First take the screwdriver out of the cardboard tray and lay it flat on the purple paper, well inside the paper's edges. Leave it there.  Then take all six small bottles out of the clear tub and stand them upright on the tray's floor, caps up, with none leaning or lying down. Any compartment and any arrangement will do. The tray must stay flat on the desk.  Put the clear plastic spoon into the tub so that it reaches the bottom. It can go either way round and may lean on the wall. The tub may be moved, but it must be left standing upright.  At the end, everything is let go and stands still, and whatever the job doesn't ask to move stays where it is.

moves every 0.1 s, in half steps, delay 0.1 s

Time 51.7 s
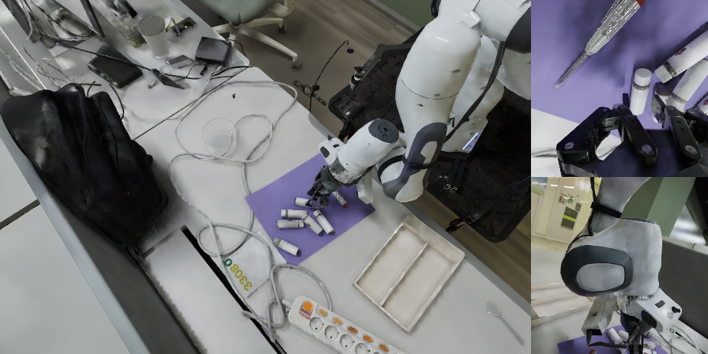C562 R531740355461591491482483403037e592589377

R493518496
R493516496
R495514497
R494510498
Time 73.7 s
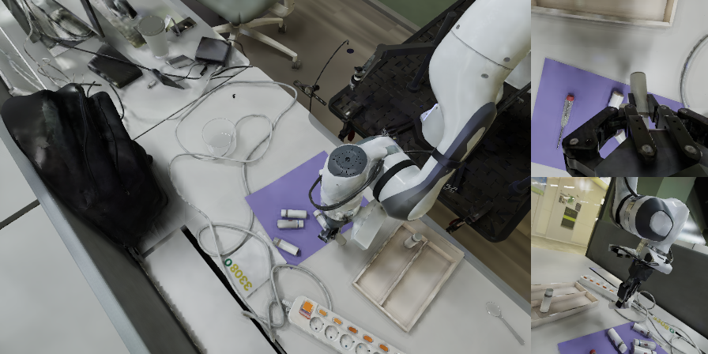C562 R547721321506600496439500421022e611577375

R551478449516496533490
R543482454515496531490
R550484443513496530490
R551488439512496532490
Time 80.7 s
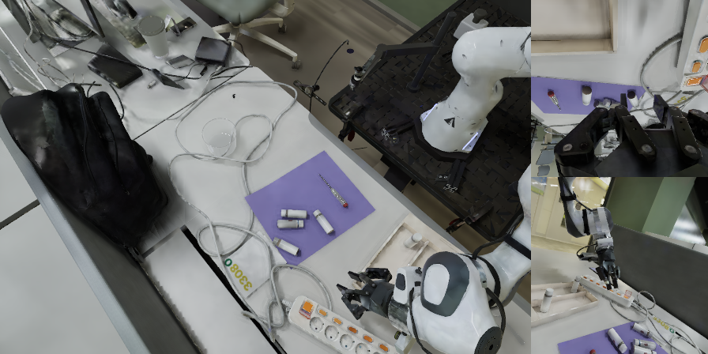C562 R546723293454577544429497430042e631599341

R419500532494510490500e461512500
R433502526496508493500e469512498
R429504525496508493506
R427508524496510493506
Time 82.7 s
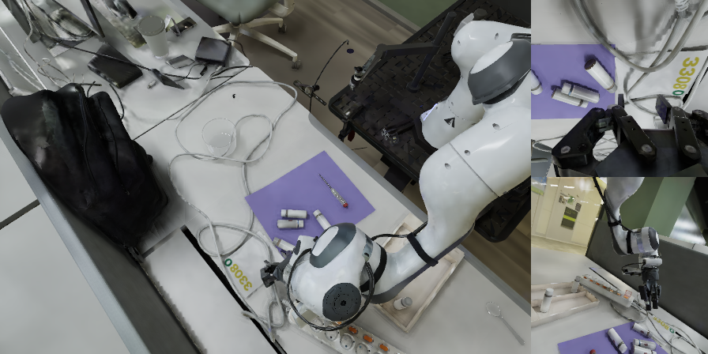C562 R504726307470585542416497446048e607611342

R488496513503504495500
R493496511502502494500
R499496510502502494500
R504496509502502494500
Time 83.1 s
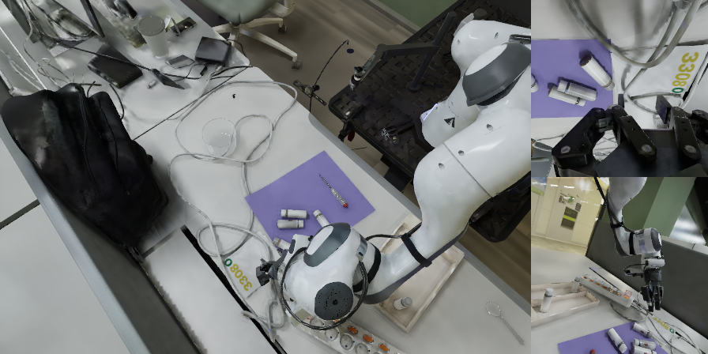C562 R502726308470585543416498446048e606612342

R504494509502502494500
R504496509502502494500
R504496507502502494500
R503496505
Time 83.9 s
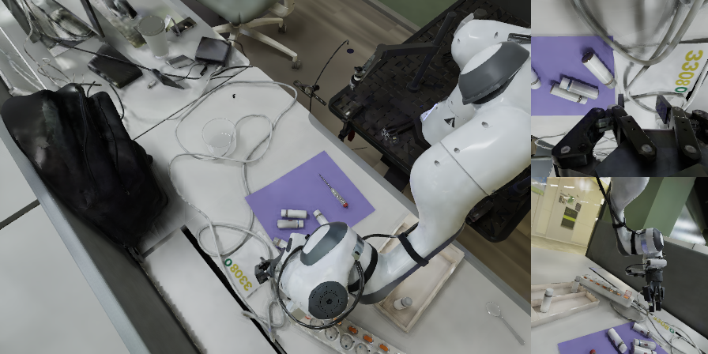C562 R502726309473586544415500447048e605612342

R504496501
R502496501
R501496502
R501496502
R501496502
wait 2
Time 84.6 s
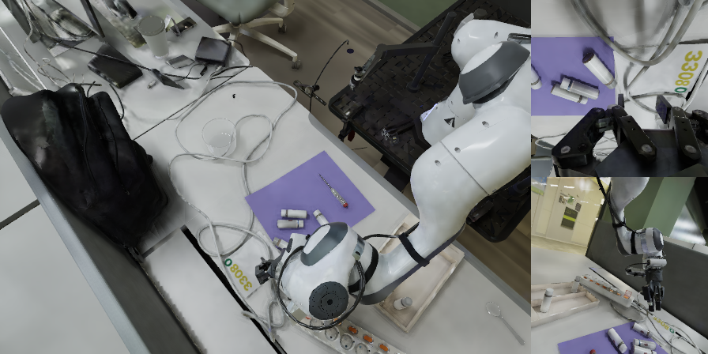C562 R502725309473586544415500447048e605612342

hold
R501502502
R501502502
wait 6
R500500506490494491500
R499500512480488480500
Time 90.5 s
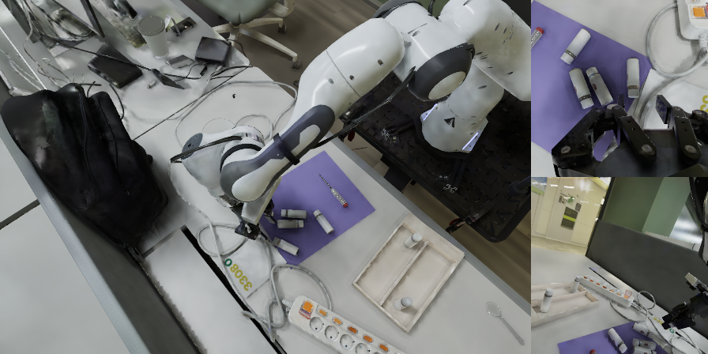C562 R502726326548584475453500412048e571616380

hold
R513520491
R527538484500498500500
R542554476
R549562470
R550572468
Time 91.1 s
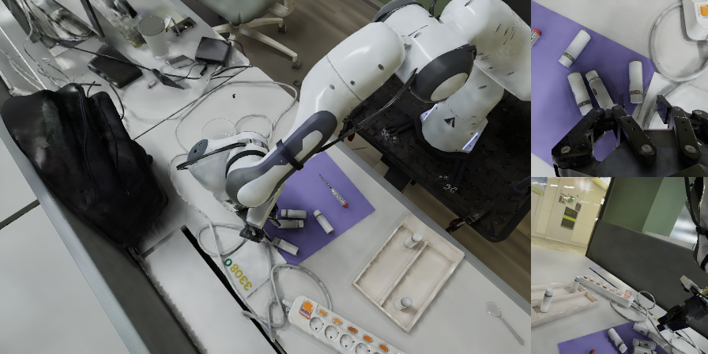C562 R506732324548584476453502412048e572616378

R547576469
R538568475
R521546483
R506528487
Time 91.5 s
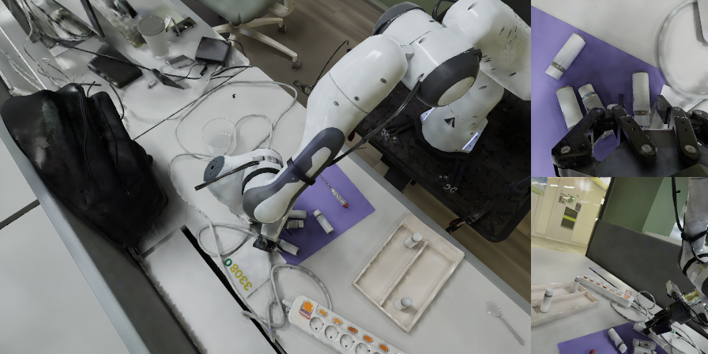C562 R514741321549584477453503412048e573617376

R494516490495498503500
R490510491495498503500
R490510489495498503500
R492510490495498503500
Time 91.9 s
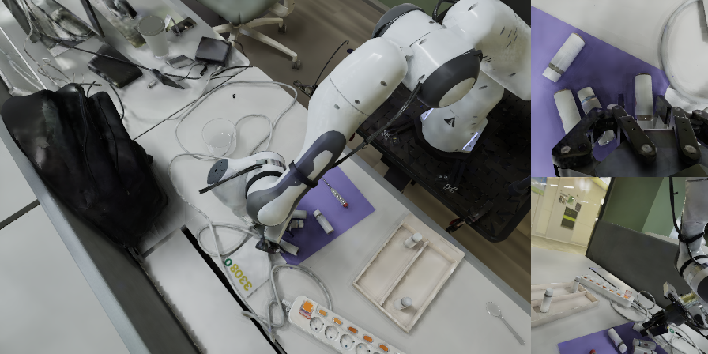C562 R514741321548584477453502412048e573617375

R492510490
R494510492
R495508495
R494504498
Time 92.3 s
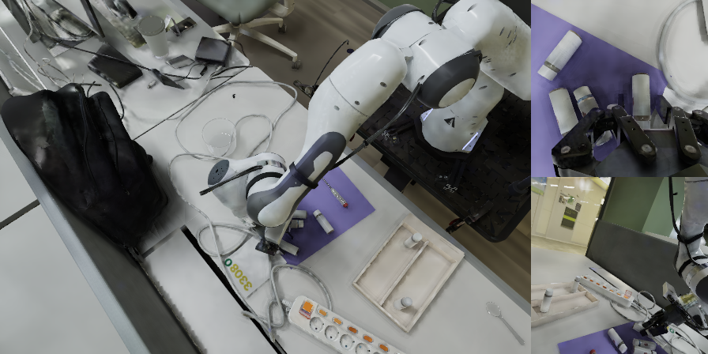C562 R514743320548585476454501411048e573617375

R494502498498500499460
R494498498498500499460
R496498499500500500460
R498498499500500500464
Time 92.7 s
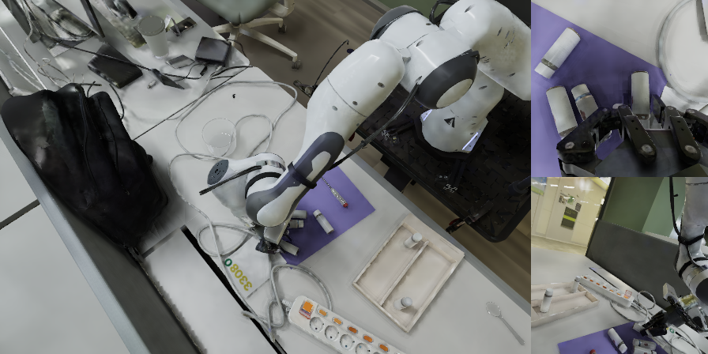C562 R513743320547585475454500411027e572618376

R502498499501500498474
R504498501501500498478
R504498501501500498478
R504498501501500498478
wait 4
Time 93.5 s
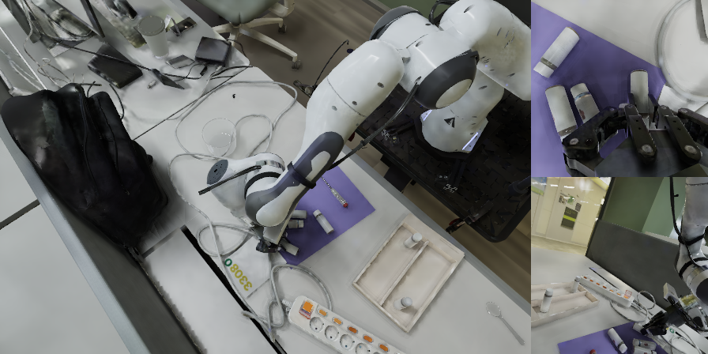C562 R513743320547584475454500411022e572618376

R502484501
R500468500
R500434500
R499404502
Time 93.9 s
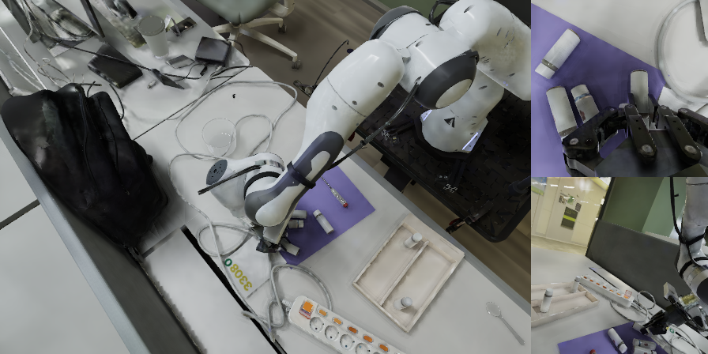C562 R513741320548584475454500411022e572617376

R503412505
R504434507
R510464511
R515486514
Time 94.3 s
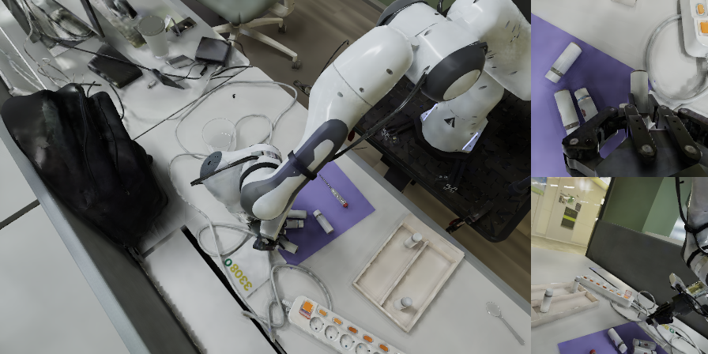C562 R511731318548584474455498411022e574613376

R517494515
R515494514
R510492511
R506490510
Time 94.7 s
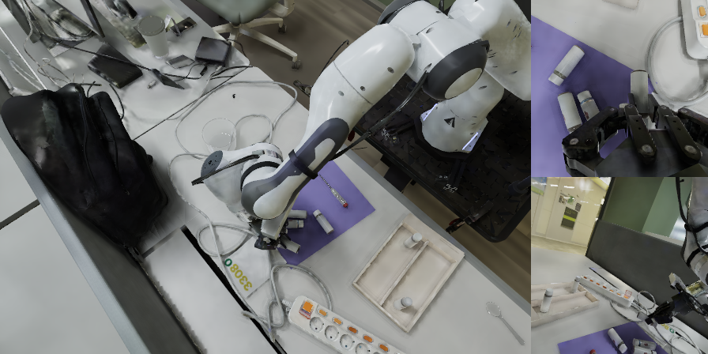C562 R513731319549583474454500411022e574612377

R500492506
R499496504
R498502501
R496506499
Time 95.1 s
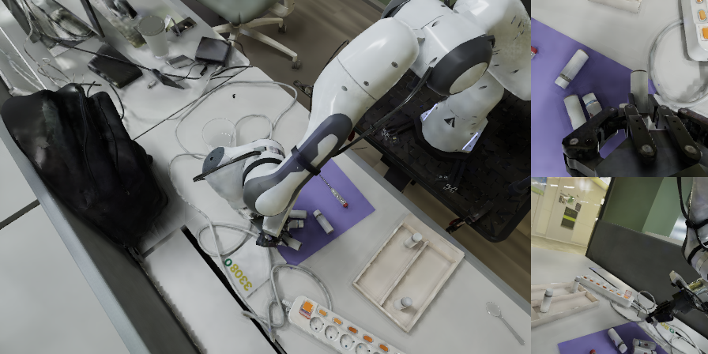C562 R514729320548584475453500411022e575610377

R496508499
R496506499
R497506497
R497504497
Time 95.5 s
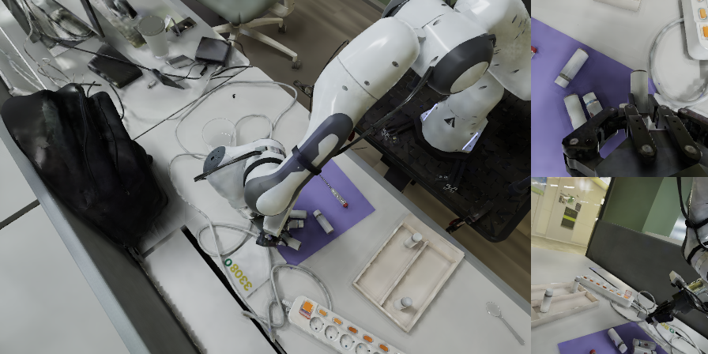C562 R513730320548584475453500412022e575610377

R497504497
R496504499
R496504501
R496504501
R496504501
R496504501
R496504499
R496504499
R496502499
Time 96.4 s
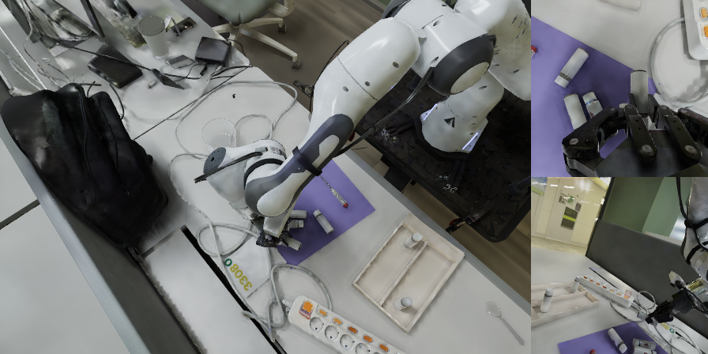C562 R513730320548584475454500411022e575610377

hold
hold
hold
hold
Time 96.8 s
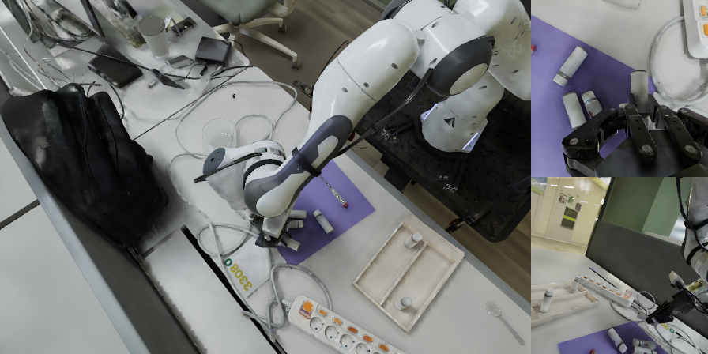C562 R513730320548584475454500411022e575610377

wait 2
R529482491509500513490
R555464481516500527490
R581446474523500539490
R608426475525500546490
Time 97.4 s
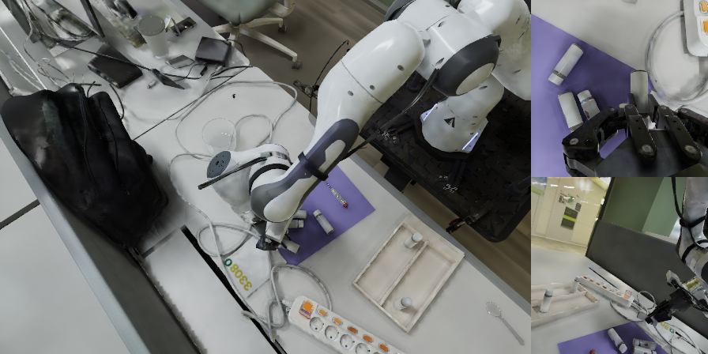C562 R514730316539590480454500411022e580605374

R620414484526500548490
R625412498526502548490
R622420508523504545490
R619432513522504543490
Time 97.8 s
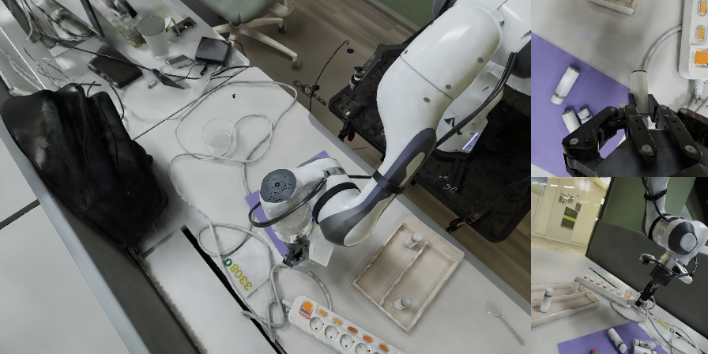C562 R527720308516599493454501411022e597590369

R594450519516504533490
R591460516515502531490
R590466511514502533490
R576472512513502528490
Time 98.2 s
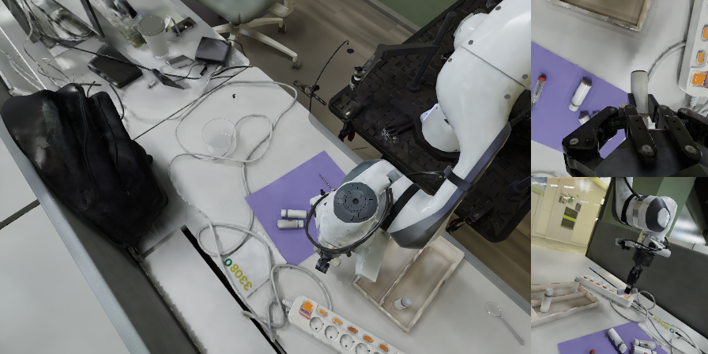C562 R539714306497600504454502411022e611580369

R586476502513502530490
R592478497512502532490
R583482499511502530490
R592486495511502528490
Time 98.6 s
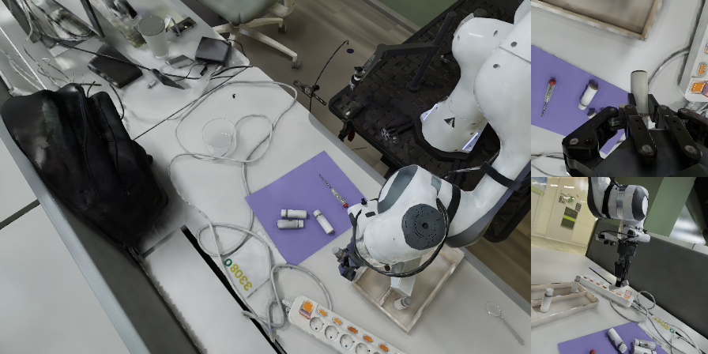C562 R550712303480597513453502412022e620577368

R593490494511502530490
R585492500512502526490
R589492501516502527490
R591490499517504529490e558494491
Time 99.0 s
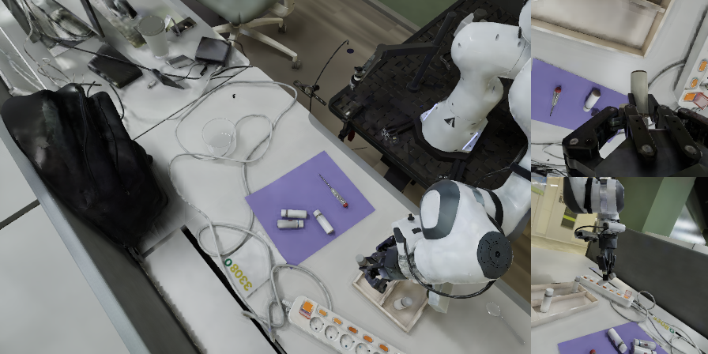C562 R563712298466592518453500412022e628576366

R581490501516504527490e555498488
R584492495517502529490
R583498493518502532490
R570502494519502530490
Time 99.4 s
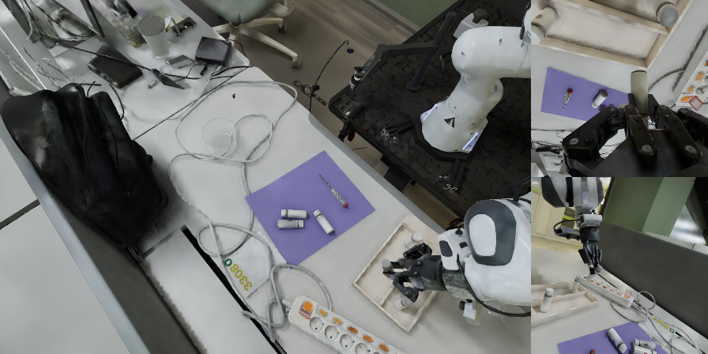C562 R576710296452584525452499412022e636577363

R570504485520502532490
R571506482520502532490
R567506481519502530490
R568522479521502530490
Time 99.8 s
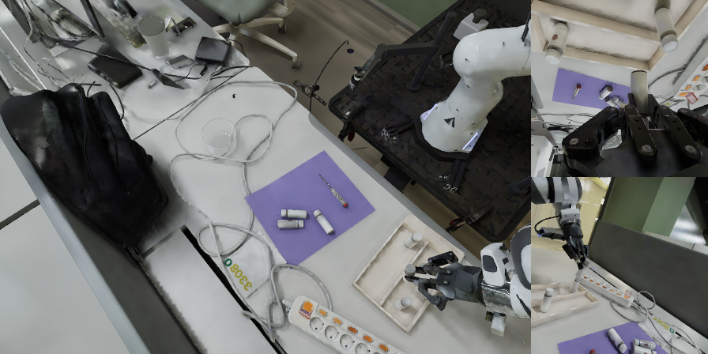C562 R588710293440573532452499412022e643581357

R566538478522502533490
R550540484519502528490
R532564490517502523490
R511580497512502516490
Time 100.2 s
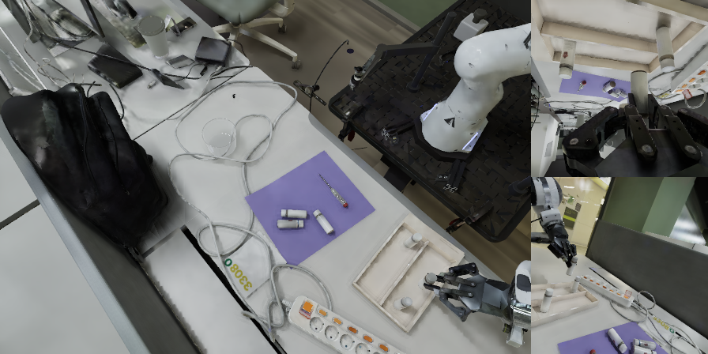C562 R597715289430561537452498412022e650589349

R499570504510502509490
R494568507511502507490e524560457
R496560507509500506490e526554465
R500554506507500504490
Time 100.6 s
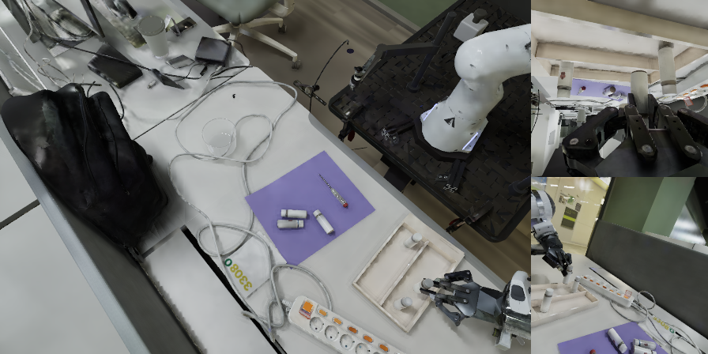C562 R596725289427555539452498412022e654598342

R505552505506502502490
R507540506
R504536507
R506532510503504495490
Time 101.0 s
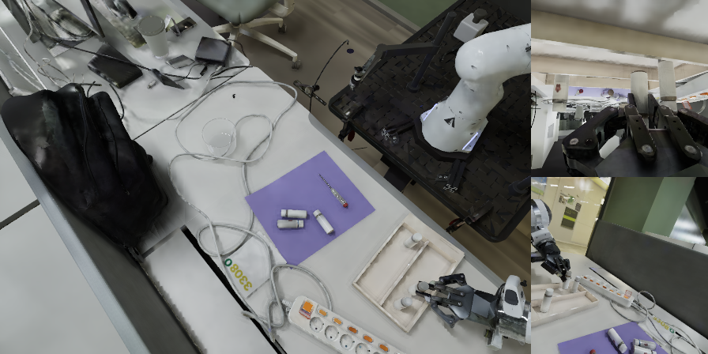C562 R596730288424552539453498412022e657603339

R508532510502504494490e519520493
R507526512502504494490e520516495
R509526513502504494490
R511528513504504493490
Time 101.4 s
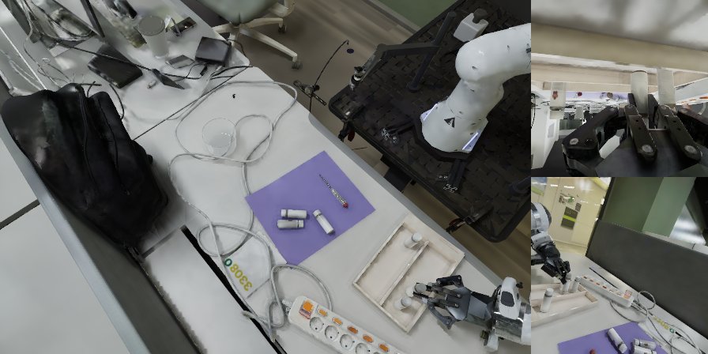C562 R596732288424552539453497412022e658605337

R511526513502504492490
R509526513502504492490
R507526514502504492490
R507522514502506492490
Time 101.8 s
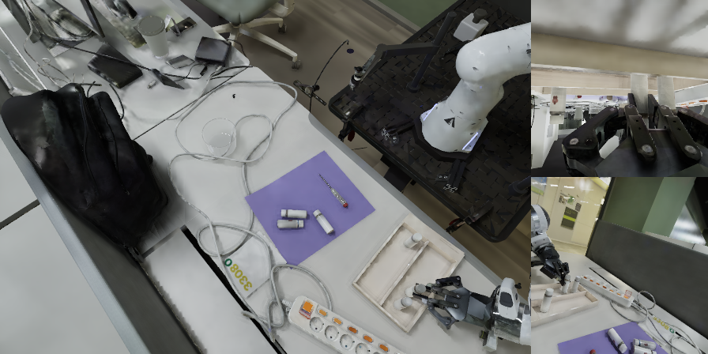C562 R596734288424551539453497412022e659607337

R509520515502506492490e511508499
R509516515502506492490e511506499
R509514515502504492490
R509514513504504493490
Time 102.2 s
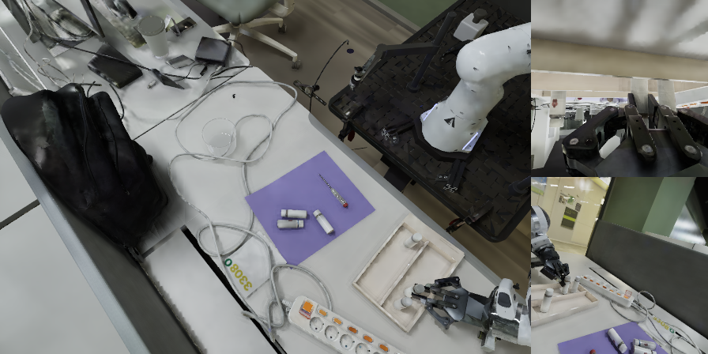C562 R596735288424551539453497412022e660608337

R509514515504504491490
R509514515504502491490
R507514512504502493490
R507514512503502495490
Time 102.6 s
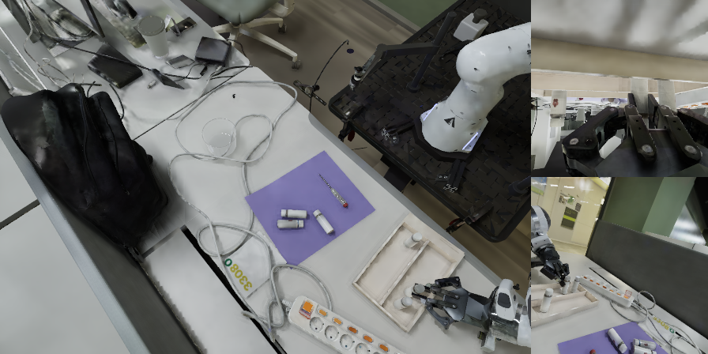C562 R596735288425553540452498412022e661608337

R509514513
R507512512
R507512512
R505510505500500500490
R500508500498498501490
R500508500498498501514
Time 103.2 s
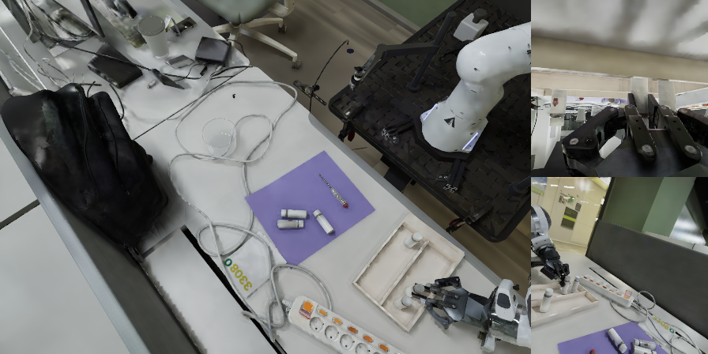C562 R596735288425553541452499413022e661608337

R500508500498498501514
R500508500498500501514
R498504501498500501507e516508500
R522480489e525498509
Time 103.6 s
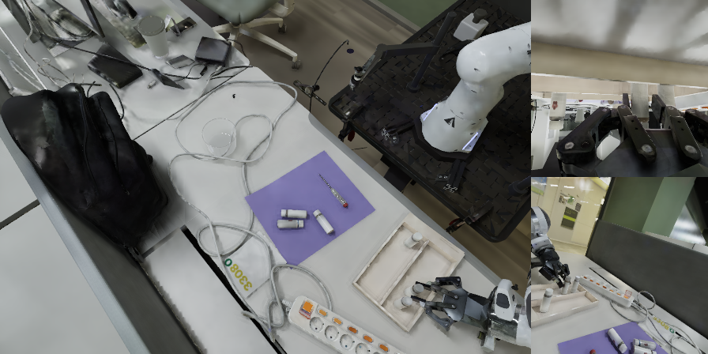C562 R596737288425553540452499412037e662609337

R544458474
R553416473493502494500
R547376477491506487500
R508366510481510476500
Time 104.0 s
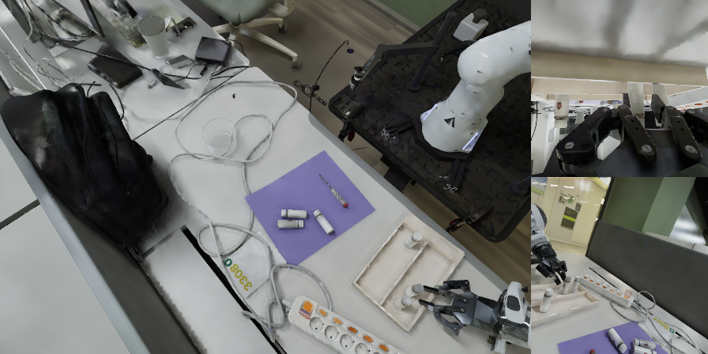C562 R602732284425555537452495412036e664605340

R472370544476514467500
R444406578475516462500e423352604
R435446597475514460500e418370600
R440474600477510461500
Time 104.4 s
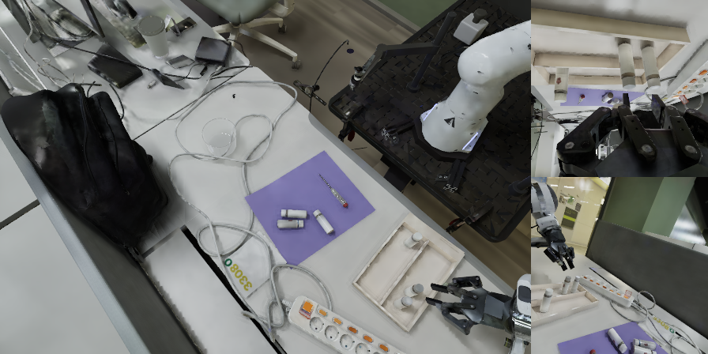C562 R595717287435568534445490417036e658591348

R447490598477508463500
R451494592476508465500
R451490582476506467500
R450488580474506466500
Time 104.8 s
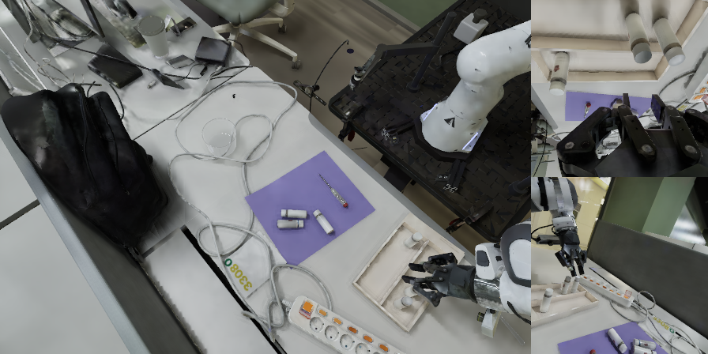C562 R584718299449581529439489422036e648581357

R448488577474506466500
R454488573475506469500
R456490571473506468506
R457492569472508466506
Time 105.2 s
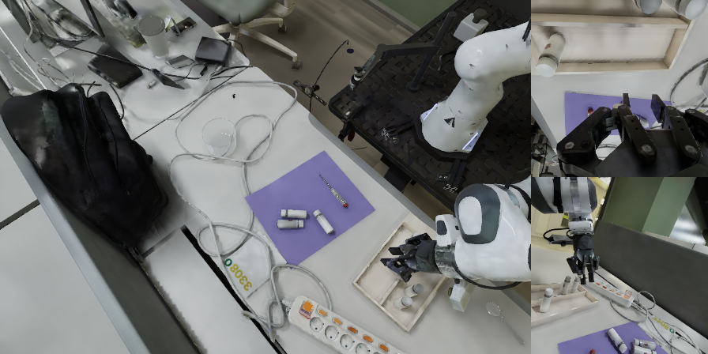C562 R574719308462590520434488426038e639575365

R463492561475506469500
R458492563475506469500
R456494563473506470500
R465494553474504472500
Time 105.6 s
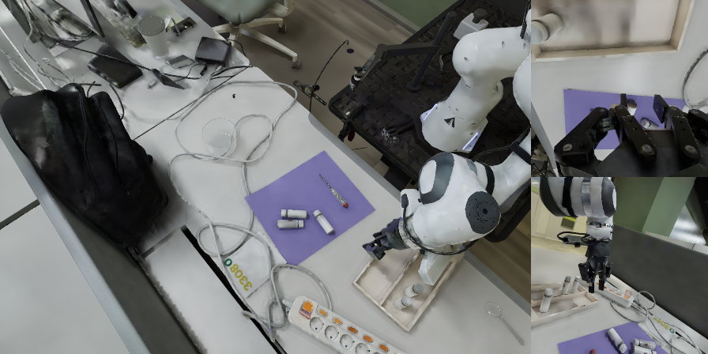C562 R565719318476597510428489432042e631573371

R463496554472504472505
R461496554473504470505
R462496548474504472500
R456496550474504474500
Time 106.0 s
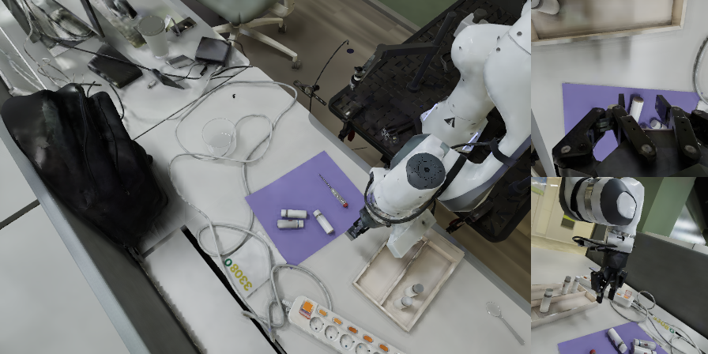C562 R557721327491600498422492438047e624572375

R450496547472504474500
R454494540474502474500
R450498539474502472500
R450502534474502472500
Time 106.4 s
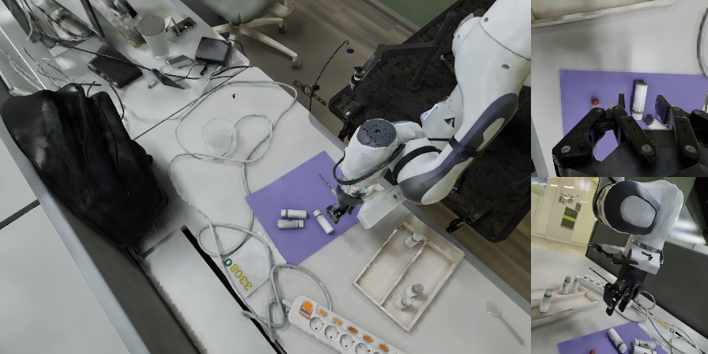C562 R549722337501599486418493443047e617573379

R449508530474502472500
R463508515481500478500
R466510510482498481500
R475508502484498481500
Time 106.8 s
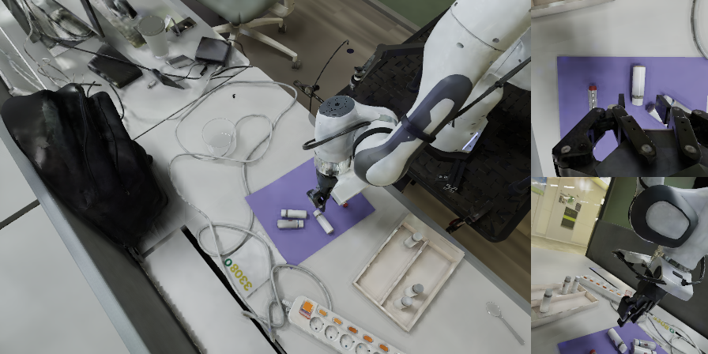C562 R542723344510597476416496446047e611575381

R477506500486498484500
R477504500486498484500
R482502499487498486500
R484502498489498489500
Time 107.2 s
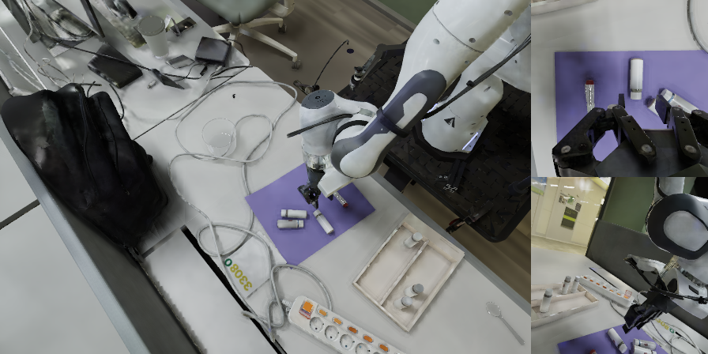C562 R538724346515595472415498448047e607577381

R486500496489498489500
R488500497489498489500
R488498497489498489500
R488498497490496491500
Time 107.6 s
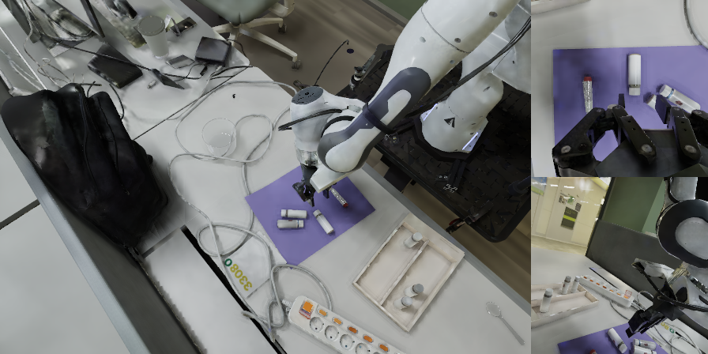C562 R536725348518593469414499449047e604578381

R494496492492496492500
R497494489491496494500
R502494486493496494500
R502492486493496494500
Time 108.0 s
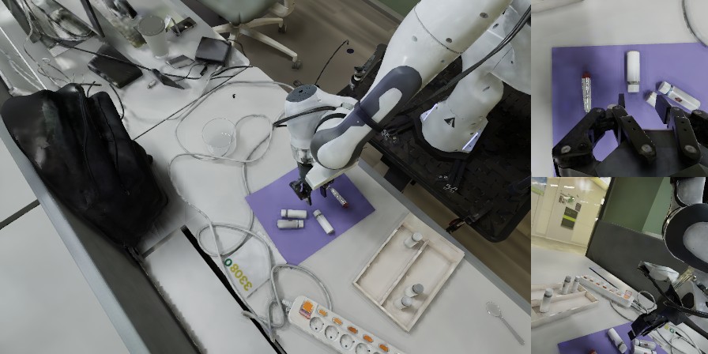C562 R535725349519593468414500449047e602579381

R503492488493496494500
R503492488493496494500
R500494492495496497500
R500496494
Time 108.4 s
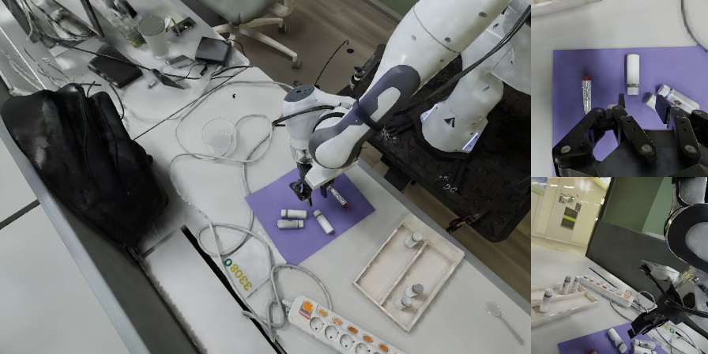C562 R535725348521592466415500448047e602579381

R501500496
hold
hold
hold
